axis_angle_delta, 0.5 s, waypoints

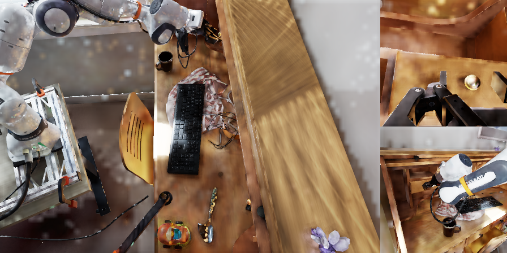R 892 57 190, 77 -14 -63, 17 99 -1, 62. Camera 391 -693 1015, 19 41 -89, 90 -44 -1

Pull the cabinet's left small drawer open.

position: 0.5 0.1 0.0; rotation: 0.29 -0.64 -0.71 1.1; gripper: 6.2
